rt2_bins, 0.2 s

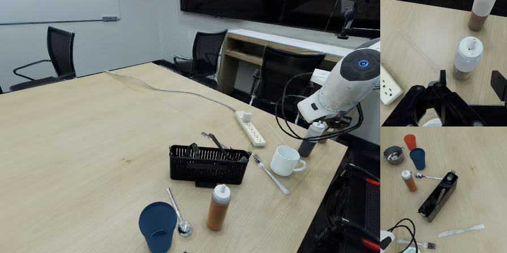R 349 -125 184, 5 -65 -76, -100 -8 0, 62. Camera 367 607 546, 48 -66 -58, -78 -62 5

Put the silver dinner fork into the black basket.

0 130 150 123 126 128 143 142
